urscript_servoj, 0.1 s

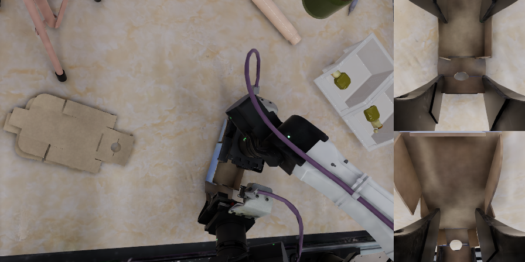R joints 39 120 87 -57 1 57, 274 -51 15, -1 0 -100, -31 -95 0, 48. L joints -74 98 53 -16 -37 -45, 184 -18 42, 69 -21 -70, -31 -95 -1, 53. Camera 302 199 703, 5 -24 -97, -1 -97 24
servoj([0.6760, 2.0889, 1.5213, -0.9977, 0.0146, 0.9889]) # right
rq_move(119) # right
servoj([-1.2831, 1.7023, 0.9259, -0.2706, -0.6409, -0.7788]) # left
rq_move(107) # left

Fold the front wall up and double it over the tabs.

servoj([0.6768, 2.0997, 1.5241, -1.0028, 0.0115, 0.9911]) # right
rq_move(118) # right
servoj([-1.2749, 1.6856, 0.9450, -0.2833, -0.6587, -0.7649]) # left
rq_move(131) # left
